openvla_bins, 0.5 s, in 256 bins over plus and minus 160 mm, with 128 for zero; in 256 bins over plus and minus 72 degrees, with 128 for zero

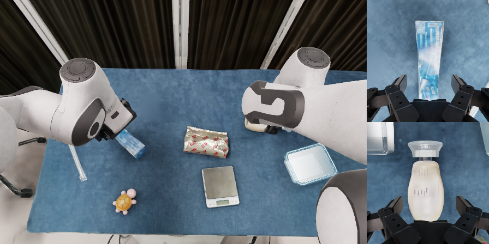R 278 -14 856, 0 38 92, -9 92 -38, 85. L -214 19 821, -1 38 93, -65 70 -29, 72. Camera 856, 0 -38 -92

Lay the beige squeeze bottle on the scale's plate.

128 134 143 128 128 128 150 128 128 128 128 128 128 215
